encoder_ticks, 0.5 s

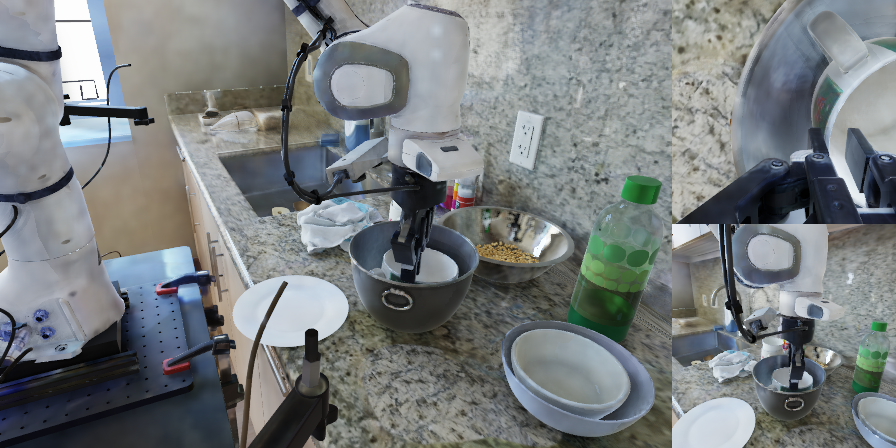R joints 1 12 -25 -132 9 142 17, 475 -220 283, 0 1 -100, 75 66 0, 18. Camera 160 -680 631, 35 82 -45, 92 -39 0
2055,2182,1759,546,2148,3667,2238,18

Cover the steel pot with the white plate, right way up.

2086,2039,1760,532,1928,3544,2355,22
